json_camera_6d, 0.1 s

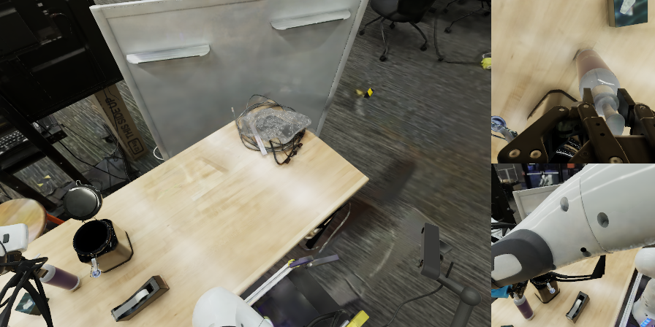R -564 290 730, 1 56 83, -92 -32 23, 27. Camera 946, 0 -54 -84
{"arm": {"position": [-0.564, 0.290, 0.730], "rotation": [-0.393, 0.765, -0.510, -0.919, -0.321, 0.227], "gripper": 0.027}}

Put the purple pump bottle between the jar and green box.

{"arm": {"position": [-0.566, 0.291, 0.735], "rotation": [-0.399, 0.771, -0.496, -0.917, -0.333, 0.220], "gripper": 0.000}}
